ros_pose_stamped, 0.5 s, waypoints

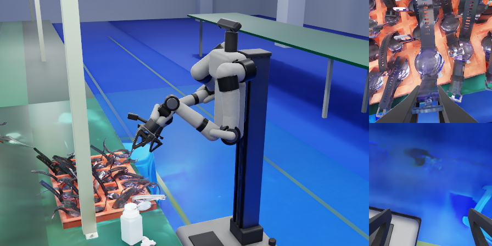R 367 -287 -85, 56 13 -82, 21 -98 -2, 89. L 536 142 120, 69 0 -72, -22 -95 -21, 19. Base. Camera 927 1781 834, -33 -88 -34, -94 35 0
right_pose: {position: {x: 0.3674, y: -0.2865, z: -0.0852}, orientation: {x: -0.949, y: -0.099, z: -0.297, w: 0.039}}
right_gripper: {position: 0.0895}
left_pose: {position: {x: 0.5361, y: 0.1425, z: 0.1204}, orientation: {x: -0.916, y: 0.144, z: -0.369, w: 0.058}}
left_gripper: {position: 0.0193}
base: {forward: 0.0000, left: 0.0000, turn_left: 0.000}

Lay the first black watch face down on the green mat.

right_pose: {position: {x: 0.3674, y: -0.2862, z: -0.0852}, orientation: {x: -0.949, y: -0.099, z: -0.297, w: 0.039}}
right_gripper: {position: 0.0894}
left_pose: {position: {x: 0.5310, y: -0.0389, z: 0.1266}, orientation: {x: -0.891, y: 0.268, z: -0.367, w: 0.006}}
left_gripper: {position: 0.0000}
base: {forward: -0.0002, left: 0.0000, turn_left: 0.000}
